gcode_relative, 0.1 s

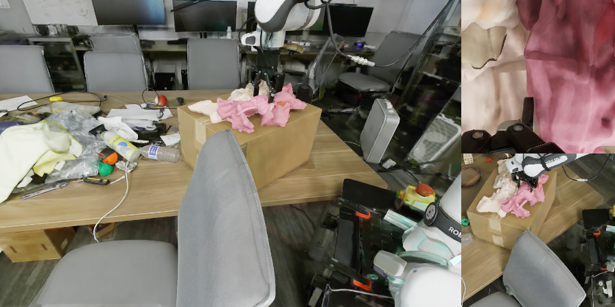R 553 -220 332, -1 0 -100, -92 39 1, 69. Camera 297 518 633, 37 -73 -57, -88 -47 3

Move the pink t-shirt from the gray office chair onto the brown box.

G91 G1 X-0.1 Y0.1 Z-0.5 A0.0 B0.0 C0.0 S30.0
